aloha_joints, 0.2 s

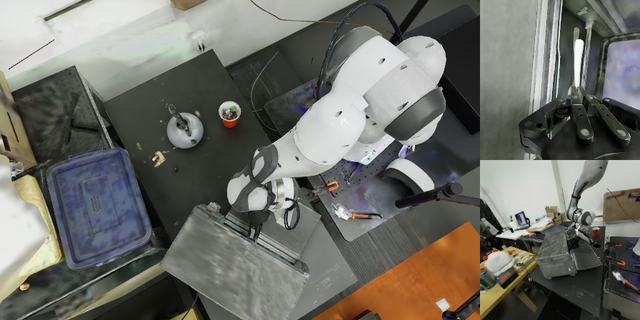R joints 1 19 5 -142 119 147 -60, 490 132 93, 45 56 -69, 57 42 71, 7. Camera 537 122 1187, -13 -23 -97, -87 50 0
[0.017, 0.330, 0.095, -2.483, 2.073, 2.572, -1.054, 0.08]

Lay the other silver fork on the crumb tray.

[0.043, 0.398, 0.112, -2.400, 1.989, 2.672, -0.927, 0.01]
